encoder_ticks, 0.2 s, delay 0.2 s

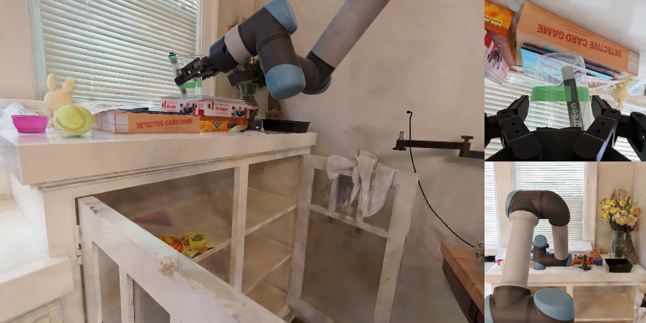R joints -197 -48 100 -206 -79 161, 804 -60 147, 90 -7 -44, -2 98 -21, 74. Camera 384 488 63, 40 -90 -19, -91 -42 6
-198,1506,3189,-301,1154,3878,74

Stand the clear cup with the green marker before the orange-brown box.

-174,1543,3187,-353,1092,3984,74
